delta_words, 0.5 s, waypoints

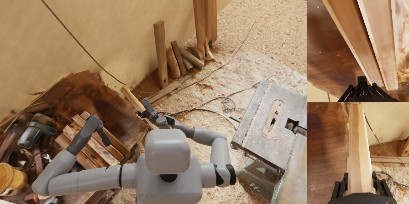R -99 1087 607, -52 53 67, 78 -3 63, 45. L -359 1070 481, -18 92 34, -84 4 -54, 0. Camera 1194, -2 85 53, 100 2 0

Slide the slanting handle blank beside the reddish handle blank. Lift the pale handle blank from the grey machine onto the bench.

R left 145 down 14 near 10 ccw 12 tipright 1 close 45 L tipaway 0
